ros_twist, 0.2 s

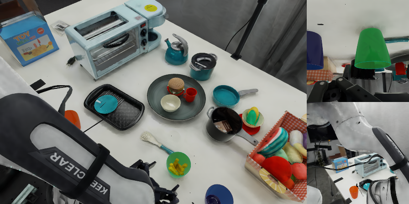R 444 -204 98, 78 -1 -62, 1 100 0, 88. Camera 305 -293 688, 41 42 -81, 71 -70 0

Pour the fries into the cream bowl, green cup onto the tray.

twist: {linear: {x: 0.034, y: -0.001, z: -0.024}, angular: {x: 0.00, y: 0.01, z: 0.00}}
gripper: {position: 0.089}
